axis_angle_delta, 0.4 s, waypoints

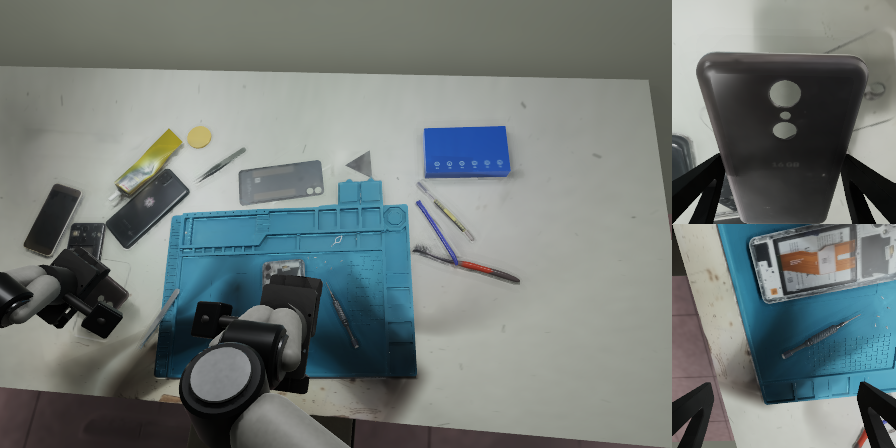R 304 -190 166, 0 -1 -100, 100 -4 0, 89. L 355 208 55, 10 16 -98, -86 51 -1, 70. Camera 277 -301 760, 30 12 -95, 9 -99 -9

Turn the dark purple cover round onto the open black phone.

left position: 1.6 0.6 0.5; rotation: -0.03 0.02 1.00 37.8; gripper: 6.4
